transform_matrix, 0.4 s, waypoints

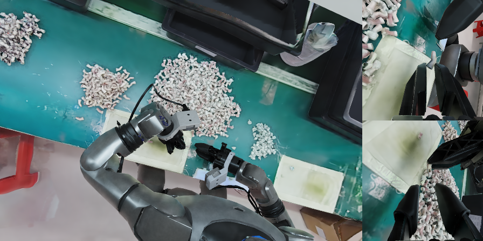R 136 36 68, 14 84 -53, 59 36 73, 20. L 133 83 63, -34 -69 -64, -68 -29 67, 10. Camera 162 241 735, 6 -20 -98, 27 -94 20
right matrix: -0.799 0.586 0.138 0.136 0.408 0.360 0.839 0.036 0.442 0.727 -0.526 0.068; gripper: 0.020
left matrix: 0.651 -0.679 -0.340 0.133 -0.663 -0.290 -0.690 0.083 0.370 0.675 -0.639 0.063; gripper: 0.010

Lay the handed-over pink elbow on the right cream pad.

right matrix: -0.809 0.575 0.122 0.134 0.386 0.364 0.848 0.054 0.443 0.733 -0.516 0.061; gripper: 0.021
left matrix: 0.649 -0.680 -0.340 0.133 -0.663 -0.288 -0.691 0.083 0.372 0.674 -0.638 0.064; gripper: 0.000
